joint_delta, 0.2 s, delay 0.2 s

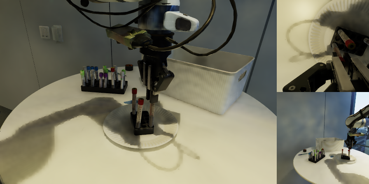R joints -9 -24 -20 -138 -10 115 17, 362 -224 122, -2 0 -100, 65 76 -1, 15. Camera -57 -355 346, 83 34 -44, 39 -92 3

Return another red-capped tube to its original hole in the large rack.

R506469522591508381502485
